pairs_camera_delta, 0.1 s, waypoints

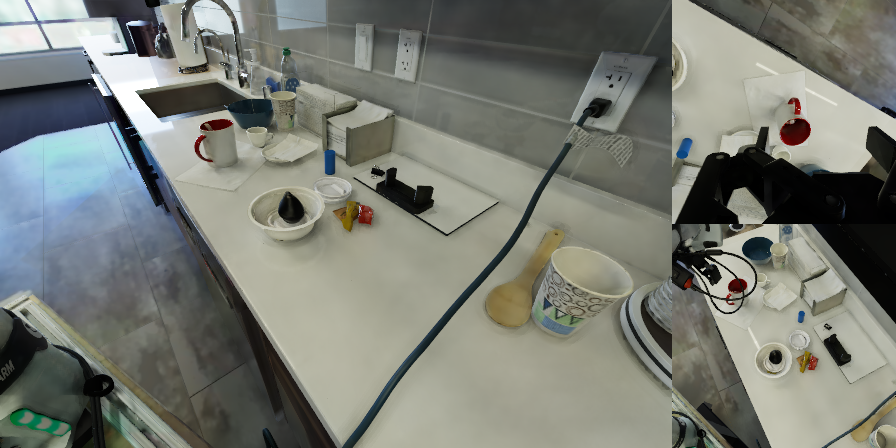R -330 -362 482, -15 64 75, -90 -40 16, 84. Camera 404, -1 -78 -63

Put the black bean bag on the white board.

position x=+20 y=+22 z=+5
